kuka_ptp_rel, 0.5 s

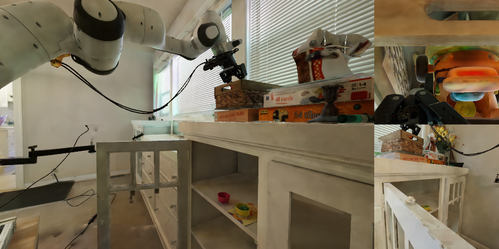R joints 11 44 -27 -41 16 119 5, 875 -43 562, 58 -9 -81, 18 98 1, 67. Camera 192 -462 394, 64 77 -3, 77 -64 0

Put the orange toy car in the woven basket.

PTP_REL {A1 -0.24, A2 0.87, A3 0.29, A4 0.20, A5 -0.21, A6 -1.06, A7 0.30}
GRIP(26.7)
